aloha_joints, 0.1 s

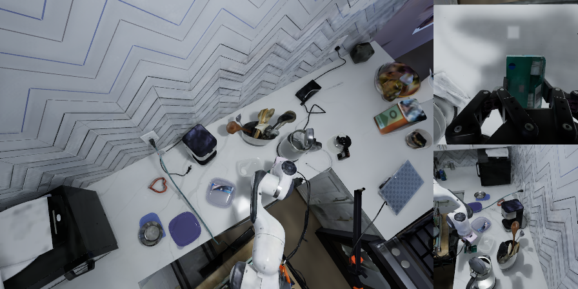R joints -18 15 -36 -106 11 119 -52, 385 -483 86, -1 -1 -100, 14 99 -2, 52. Camera 426 -112 1348, 24 -18 -95, -60 -80 0
[-0.318, 0.270, -0.634, -1.846, 0.201, 2.079, -0.901, 0.59]

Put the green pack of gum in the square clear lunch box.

[-0.237, 0.130, -0.618, -1.960, 0.125, 2.084, -0.875, 0.58]
